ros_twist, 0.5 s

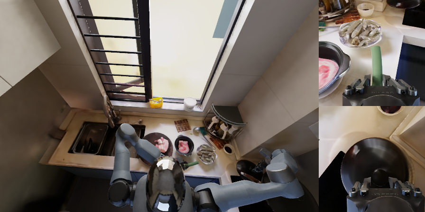R 267 -743 330, -3 4 -100, 64 -77 -5, 41. L 263 -210 309, 22 -66 -72, -95 -32 0, 28. Camera -56 25 1433, 64 4 -76, 8 -100 2

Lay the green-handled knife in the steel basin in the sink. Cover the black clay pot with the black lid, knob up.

right_twist: {linear: {x: 0.000, y: 0.000, z: 0.000}, angular: {x: 0.00, y: 0.00, z: 0.00}}
right_gripper: {position: 0.020}
left_twist: {linear: {x: -0.001, y: 0.001, z: 0.020}, angular: {x: 0.00, y: 0.00, z: 0.00}}
left_gripper: {position: 0.004}
